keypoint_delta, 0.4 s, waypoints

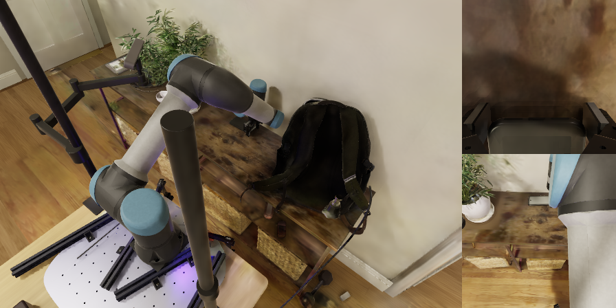R 111 1043 1051, -3 100 3, -67 0 -74, 68. Camera 1378, 0 76 65, 100 0 0

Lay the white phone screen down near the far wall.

R499501499511499512490499488
